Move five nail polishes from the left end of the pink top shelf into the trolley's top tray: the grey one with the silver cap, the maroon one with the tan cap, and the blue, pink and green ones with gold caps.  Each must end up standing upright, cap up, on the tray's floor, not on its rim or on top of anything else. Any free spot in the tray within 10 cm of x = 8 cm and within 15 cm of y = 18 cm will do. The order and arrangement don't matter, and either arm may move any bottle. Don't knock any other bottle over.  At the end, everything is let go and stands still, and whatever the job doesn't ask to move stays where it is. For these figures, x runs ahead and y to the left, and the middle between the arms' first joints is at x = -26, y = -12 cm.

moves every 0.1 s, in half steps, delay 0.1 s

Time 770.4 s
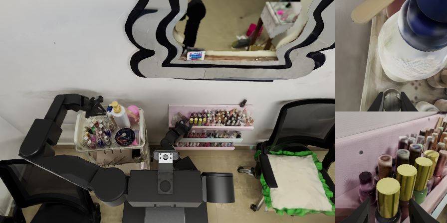C557 R544790416570517569570500429039e546791326 L418744403563577510516500401016e368696332

R503498506
R503498508
R501496506
R502496504
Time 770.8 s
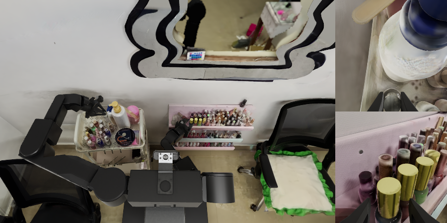C557 R544790417570517569570500429039e546791326 L418744403563577511516500401016e368696332

R502496504
R502496504
R502496504
R500500502
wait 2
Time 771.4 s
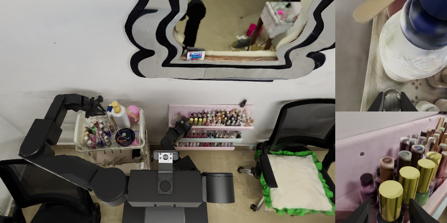C557 R544789417570517569570500429039e546790326 L418744403563577511516500401016e368696332

hold
R500500500498500500469 L502500500500500500514
R500500500498500502469 L502500500500500500510
R502496500500500498481 L502500500500500500508
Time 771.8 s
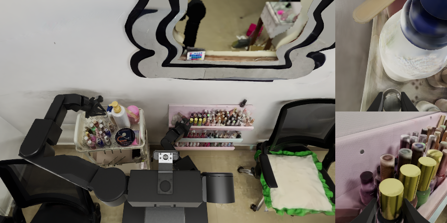C557 R544790417570518569571500429019e546790326 L418744403563577511516500401025e368696332

R500496500502500500489
R500498500500500500489
R498500500500500502489
R500492500 L502494500
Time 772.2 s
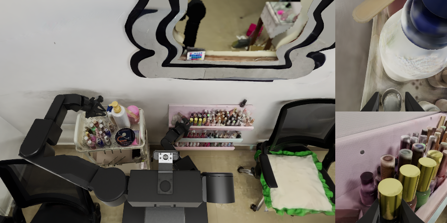C557 R544790417570518569571500429019e546790326 L418744403563577511516500401025e368696332

R502490500 L502492500
R504470500 L504476500
R504450502 L504462500
R504416502504490502490 L504438504
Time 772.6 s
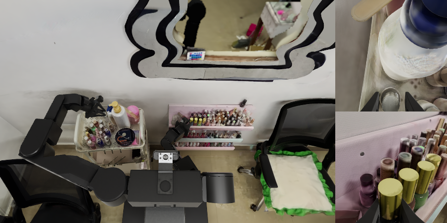C557 R544787417570519569571498429019e546790326 L418743403563577510517499401025e368695332

R506394501504482502490 L503422506
R503376494508468503490 L506412517504504498505
R499380490508458503490e603490519 L505406525502502498505
R480390484508446503490e622480527 L514408538502502500510
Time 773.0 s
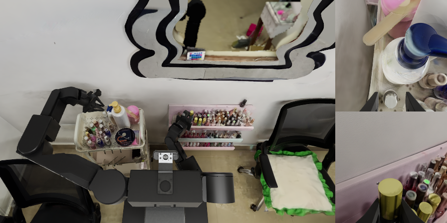C557 R543768418553522582584499445019e555790328 L419727405564576508514498401029e371687334

R453392491510434497490 L524414541504506500507
R435402485510432503490 L544430539504510500508
R423418482508432503490 L559440534502510502505
R428426480508434501490 L580452521502514500500
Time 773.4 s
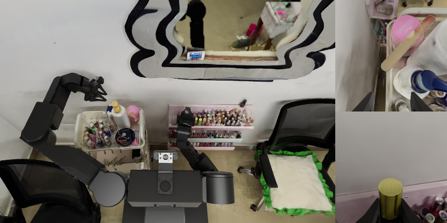C557 R533754418516521596599500484019e573785332 L426715411564576505509499400037e377679342

R427428482508434501490 L593462512502518500500
R428428480508434501490e576440546 L606474501502520498500
R431430483506434499490e571434550 L615476494502520498500
R433432483506434497490 L616484484504520500500
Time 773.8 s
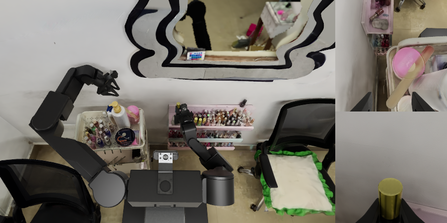C557 R517742415467520592594502533019e586776340 L444710414564576498499499400038e386675351

R435436485506438501490 L617490482502520500500
R441436492504440500490 L615492478500520498500
R444442500502440498490 L613500478500518500500
R447446508502444498490 L601508476500516500500
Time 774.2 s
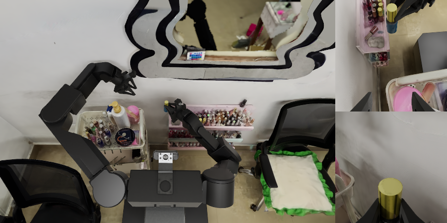C557 R500730409426517565566500575019e594764350 L466708413564577493489500401038e394672358

R447452510500444498490 L589508477500514500500
R449460511498450500490e489428563 L571512479498510498500
R452466515496456500490e480432560 L558514482498506500500
R461486510496468496490 L538516484
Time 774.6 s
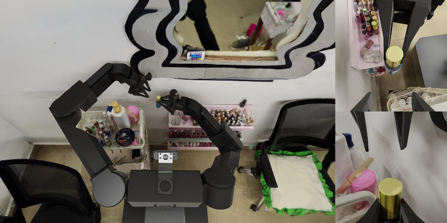C557 R490718408406516530530498595019e594750361 L482710410563577489483500401038e401672364

R470494513496482498490 L528512485
R485506505494492499490 L518508486
R492508503 L513506489
R494508497 L509502491
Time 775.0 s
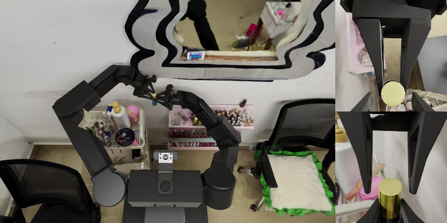C557 R486716409403517519519499598019e591745367 L486712409563577489483500401038e402673366

R494508497 L507500493
R494508497 L505500492
R494508497 L503500492
R494504497 L503500492
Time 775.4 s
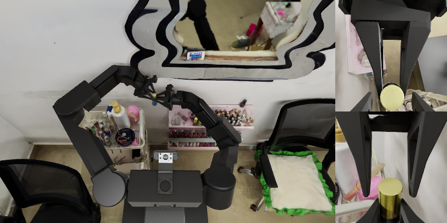C557 R486716409403517519519499598019e591745367 L487712409563577489483500401038e403673366

R496504498 L503500492
L503500494
hold
hold
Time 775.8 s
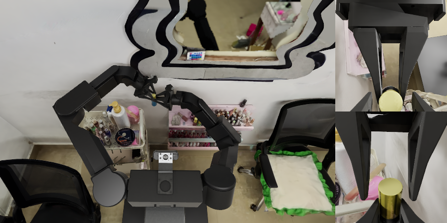C557 R485716409403517518518499598019e591745367 L487712408563577488482500402038e403673366

hold
hold
L500500500500500498469
L500500500500500498469
L498500500500500500481
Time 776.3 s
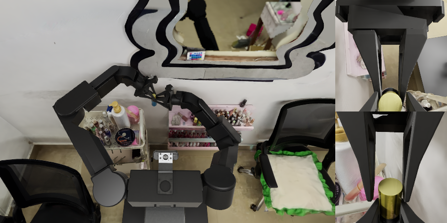C557 R485716409403517518518499598019e591745367 L488712408564576488482500402023e403673366

L496500500500500500489
L498500500500500500489
L498500500500502500489
R500500500500500500514
R502500500500500500511
